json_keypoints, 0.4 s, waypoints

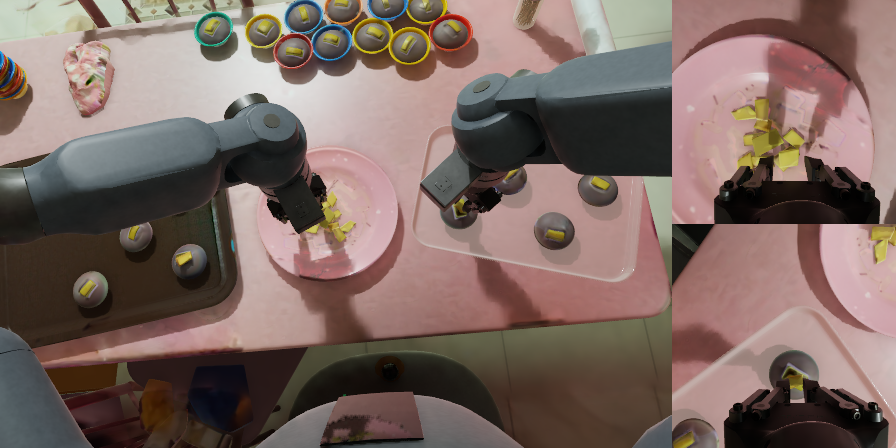R 382 -158 56, 0 0 -100, 80 60 0, 15. L 403 98 25, 0 0 -100, -41 91 0, 34. Camera 147 -23 876, 26 8 -96, -8 -99 -11
{"right": {"points": [383.0, -158.8, 176.1, 368.5, -168.7, 56.2, 396.3, -148.1, 56.1]}, "left": {"points": [403.0, 98.0, 144.7, 391.8, 122.4, 24.6, 414.0, 72.7, 24.8]}}

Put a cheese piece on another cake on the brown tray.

{"right": {"points": [382.6, -158.9, 175.3, 363.1, -173.5, 55.1, 402.8, -143.6, 55.4]}, "left": {"points": [403.8, 98.1, 143.8, 394.6, 118.2, 23.7, 412.8, 77.4, 23.8]}}
